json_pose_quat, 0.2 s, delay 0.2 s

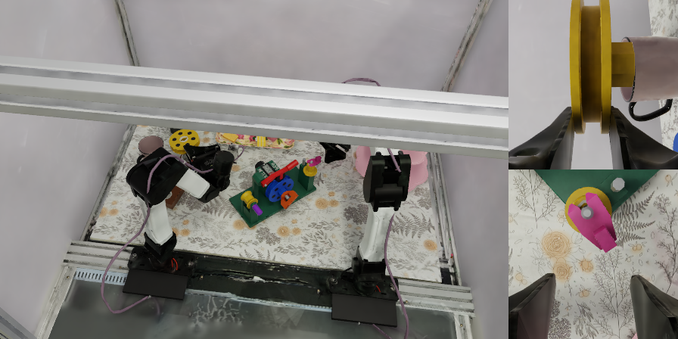R 343 -166 201, 2 61 -79, 100 -1 2, 52. L 341 279 151, 84 54 -10, -6 -10 -99, 22. Camera -585 -59 1262, 62 8 -78, 13 -99 0
{"right": {"position": [0.343, -0.166, 0.201], "rotation": [0.223, -0.671, -0.666, -0.236], "gripper": 0.052}, "left": {"position": [0.341, 0.279, 0.151], "rotation": [0.579, -0.660, 0.341, -0.335], "gripper": 0.022}}

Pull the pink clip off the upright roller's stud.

{"right": {"position": [0.341, -0.166, 0.200], "rotation": [0.226, -0.674, -0.664, -0.230], "gripper": 0.053}, "left": {"position": [0.349, 0.283, 0.128], "rotation": [0.584, -0.638, 0.365, -0.345], "gripper": 0.000}}
